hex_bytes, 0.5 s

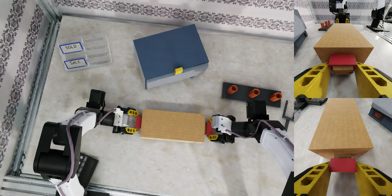R 244 904 101, -77 63 8, 13 3 99, 46. L -39 910 127, 96 25 -11, -11 -1 -99, 46. Camera 946, 0 97 24, 100 0 0

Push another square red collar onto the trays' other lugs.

8187E18287FF7F6811FFF7FE8258237F48117FCFFF
